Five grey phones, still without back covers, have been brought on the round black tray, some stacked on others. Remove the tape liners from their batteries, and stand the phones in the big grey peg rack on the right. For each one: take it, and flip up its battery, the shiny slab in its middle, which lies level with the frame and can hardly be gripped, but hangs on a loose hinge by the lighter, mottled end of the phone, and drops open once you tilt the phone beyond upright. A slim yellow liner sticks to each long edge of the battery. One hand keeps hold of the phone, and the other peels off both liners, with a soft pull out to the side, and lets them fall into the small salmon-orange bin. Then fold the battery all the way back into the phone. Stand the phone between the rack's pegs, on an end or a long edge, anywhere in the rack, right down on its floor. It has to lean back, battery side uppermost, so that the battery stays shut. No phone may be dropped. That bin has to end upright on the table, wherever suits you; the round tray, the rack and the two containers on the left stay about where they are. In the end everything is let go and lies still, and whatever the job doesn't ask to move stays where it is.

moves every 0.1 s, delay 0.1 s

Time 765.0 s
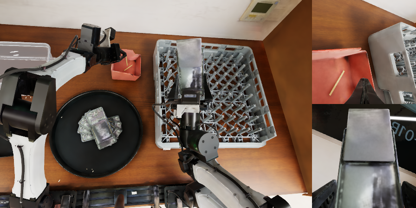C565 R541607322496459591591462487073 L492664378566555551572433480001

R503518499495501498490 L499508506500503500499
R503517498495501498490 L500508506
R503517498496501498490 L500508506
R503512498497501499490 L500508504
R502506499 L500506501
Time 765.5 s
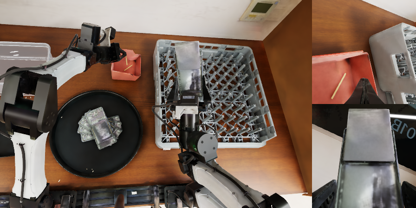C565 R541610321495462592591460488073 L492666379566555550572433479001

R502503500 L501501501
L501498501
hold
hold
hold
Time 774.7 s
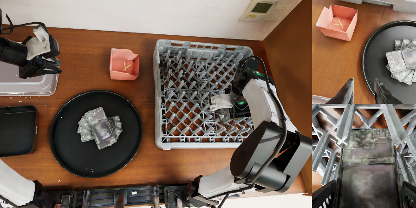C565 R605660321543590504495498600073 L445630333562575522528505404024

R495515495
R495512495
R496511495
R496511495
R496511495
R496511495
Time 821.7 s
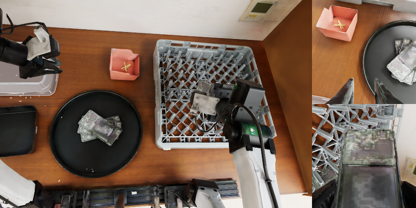C565 R571632319514571569499430571073 L445630333562575522528505404024

R524496503483503489490
R525497503482504488490
R526497503482504488490
R527497503482504488490
R527498502482504488490
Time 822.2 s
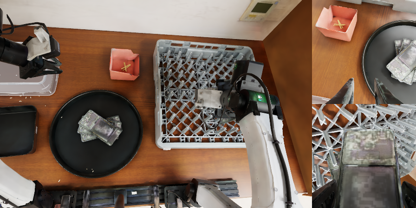C565 R578636319524586544495456589073 L445631333562575522528505404024

R527499502482503488490
R521496502489502490490
R520496502490502491490
R519495500489502491490
R520497502488503491490
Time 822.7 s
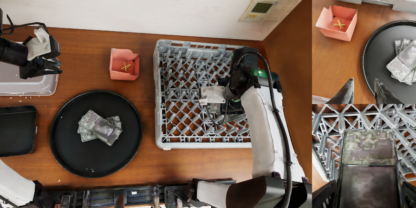C565 R585639319533591523494478597073 L445631333562575522528505404024

R516496502492502493490
R515495501494502493490
R514494500494502493490
R515496500492502493490
R516498500491502493490
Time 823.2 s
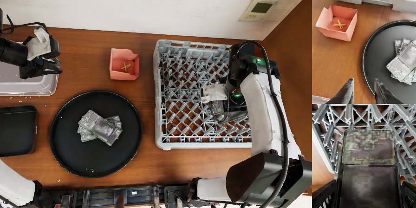C565 R588640320539592511494491599073 L445631333562575522528505404024

R515497501492502494490
R512495500495501494490
R510494501498501495490
R508493500499501496490
R507493500499500496490
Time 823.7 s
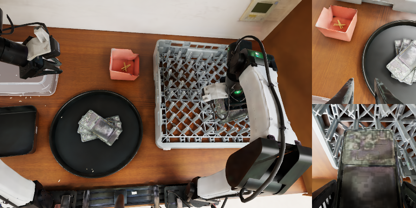C565 R591641320542591503495499600073 L445631333562575522528505404024

R507494500499500497490
R507494500499500497490
R505495500
R503497500
R502499500
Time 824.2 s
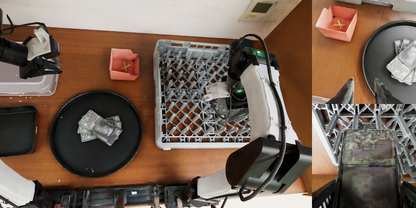C565 R592640320544590503496499600073 L445631333563575522528505404024

hold
hold
hold
hold
R499512499
R498524499500501501490
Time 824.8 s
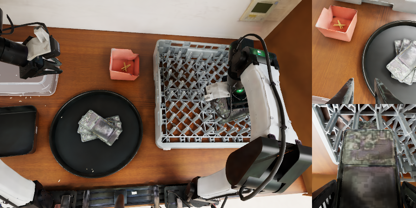C565 R592640320544590503495499600073 L445631333563575522528505404024

R497539496
R495544493
R495536493
R495531493
R495528495
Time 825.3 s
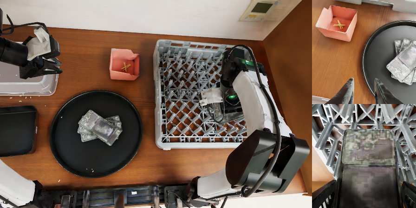C565 R592651321544590503495499600073 L445631333563575522528505404024

R494529494
R494525494
R495522494
R495520494
R495519494
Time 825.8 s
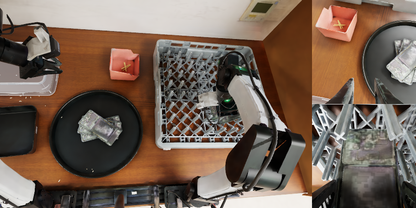C565 R592658321544590503496499600073 L445631333563575522528505404024

R495517494
R495516494
R495516494
R495516494
R495515494
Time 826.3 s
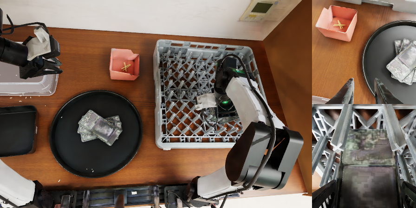C565 R592661321544590503496499600073 L445631333563575522528505404024

R496513494
R496512494
R496511494
R496511494
R497510494
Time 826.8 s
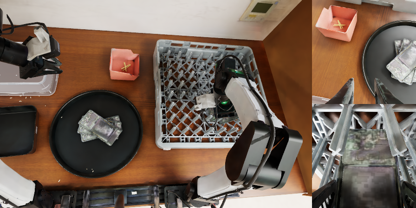C565 R592663321544590503496499600073 L445631333563575522528505404024

R497508494
R498504497
R499502498
hold
hold
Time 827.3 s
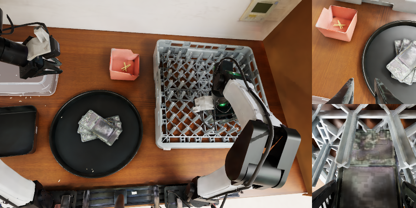C565 R591665319543590501497500600073 L445631333563575522528505404024

R500500500500499500520
R500500500500499500520
R499500499500499501515
hold
R492486500
